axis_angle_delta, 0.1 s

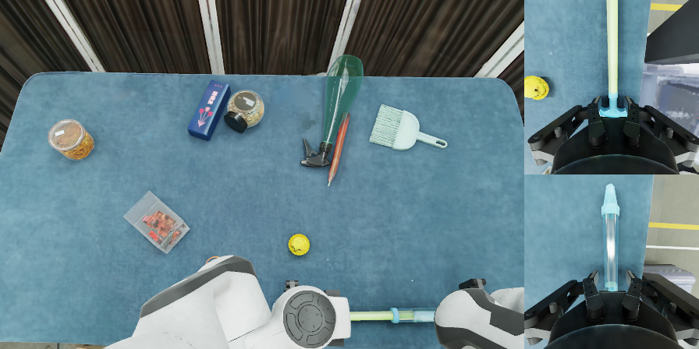R 280 -431 31, 0 0 -100, -99 -10 0, 56. L 243 -67 29, 0 0 -100, -100 -10 0, 46. Camera 242 -3 844, 36 3 -93, 10 -100 1

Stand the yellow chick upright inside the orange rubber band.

right position: 0.0 0.0 1.4; gripper: 5.6
left position: 0.0 -0.7 1.4; rotation: 0.69 0.51 0.52 0.3
